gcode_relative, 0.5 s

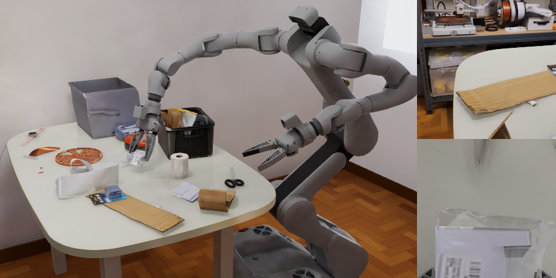R 637 -225 62, 37 31 -88, 64 -77 0, 73. L 339 257 186, 93 -1 -36, -1 -100 0, 119. Camera 1025 1683 841, -32 -88 -34, -94 34 0

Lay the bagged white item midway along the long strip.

T1 G91 G1 X0.1 Y1.0 Z2.1 A0.0 B0.0 C0.0 S54.2
T2 G91 G1 X0.0 Y0.0 Z0.0 A0.0 B0.0 C0.0 S119.6
